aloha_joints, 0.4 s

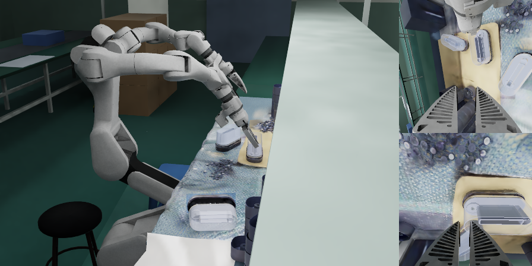R joints 10 0 -115 -74 -26 3 61, 634 111 104, 54 0 -84, -1 100 0, 21. L joints -42 88 127 -146 11 51 -58, 557 300 287, 65 3 -76, -75 18 -64, 40. Camera 587 -1763 833, -10 93 -34, 99 11 0
[-0.728, 1.532, 2.213, -2.554, 0.196, 0.881, -1.006, 0.33, 0.169, 0.002, -2.000, -1.289, -0.456, 0.048, 1.068, 0.18]

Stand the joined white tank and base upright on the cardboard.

[-0.728, 1.532, 2.213, -2.554, 0.196, 0.881, -1.006, 0.33, 0.281, -0.038, -1.963, -1.379, -0.372, 0.062, 1.123, 0.20]
